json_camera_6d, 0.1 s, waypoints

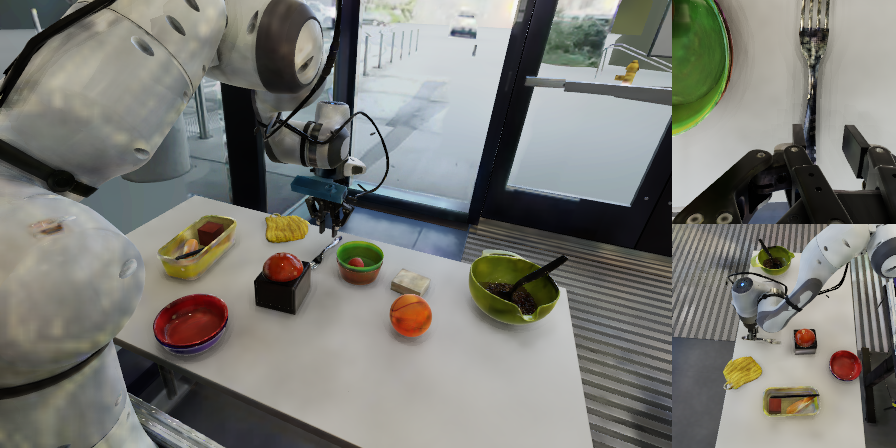R -20 18 1038, -4 87 50, -89 -25 37, 34. Camera 599, 3 -86 -50
{"arm": {"position": [-0.020, 0.018, 1.038], "rotation": [-0.450, 0.429, -0.783, -0.892, -0.253, 0.375], "gripper": 0.034}}

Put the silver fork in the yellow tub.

{"arm": {"position": [-0.017, 0.035, 1.049], "rotation": [-0.454, 0.430, -0.780, -0.890, -0.254, 0.378], "gripper": 0.034}}
